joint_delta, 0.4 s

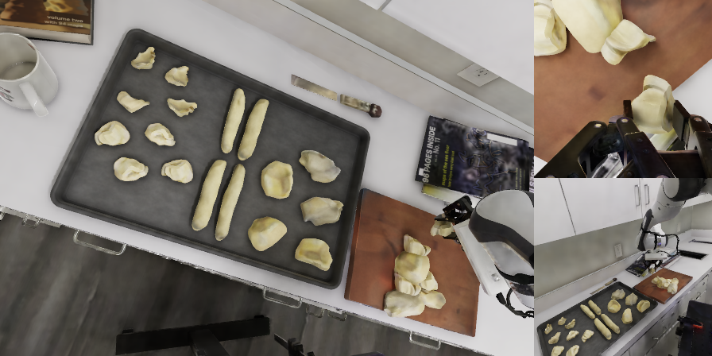R joints -23 29 -20 -117 19 151 7, 460 -432 104, 11 -9 -99, 90 42 6, 40. Camera 449 200 724, 19 -32 -93, -7 -95 32

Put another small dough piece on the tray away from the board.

R522472481476473478532460
